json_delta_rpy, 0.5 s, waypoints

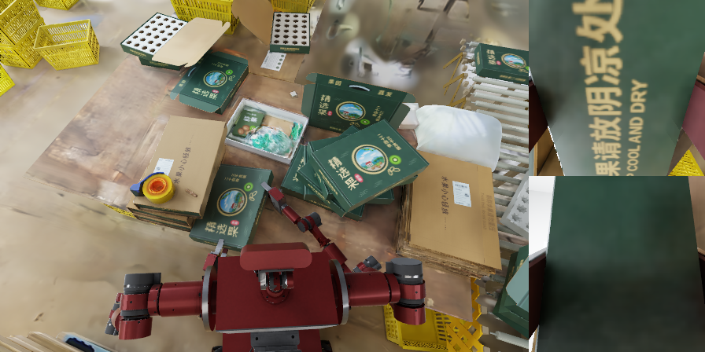R 564 -3 97, 81 57 -16, -7 -18 -98, 66. L 283 210 73, 96 -29 -1, -8 -21 -97, 65. Camera -113 31 1389, 50 -2 -86, -5 -100 0

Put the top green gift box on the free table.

{"right": {"position": {"x": 0.9, "y": 1.1, "z": -10.5}, "rotation": {"roll": 0.2, "pitch": 0.0, "yaw": 0.0}, "grip": 0.28}, "left": {"position": {"x": 0.1, "y": -0.2, "z": -7.6}, "rotation": {"roll": 1.6, "pitch": -1.1, "yaw": -0.1}, "grip": 0.27}}
